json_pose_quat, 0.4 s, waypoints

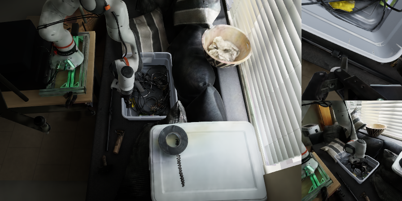R 330 -278 -109, -15 -4 -99, 44 -90 -3, 79. Camera 472 -909 1149, 2 45 -89, 100 -6 0
{"arm": {"position": [0.330, -0.278, -0.109], "rotation": [0.004, 0.971, 0.226, -0.079], "gripper": 0.079}}

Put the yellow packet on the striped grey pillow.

{"arm": {"position": [0.359, -0.209, -0.130], "rotation": [0.012, 0.991, 0.125, -0.050], "gripper": 0.086}}
